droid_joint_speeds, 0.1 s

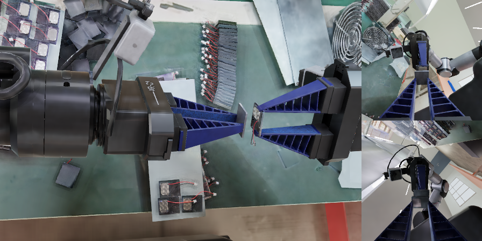R joints 0 -24 7 -102 -115 82 -38, 218 -14 227, 0 100 0, -82 0 -57, 28. L joints -1 41 -19 -107 126 65 133, 218 21 222, -1 -100 0, -58 0 82, 22. Camera 154 199 727, 13 -23 -97, -4 -97 22

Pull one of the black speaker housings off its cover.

[0.01, -0.03, -0.04, 0.02, -0.04, 0.04, -0.01, 0.79, 0.00, 0.00, 0.00, 0.00, 0.00, 0.00, 0.00, 0.84]
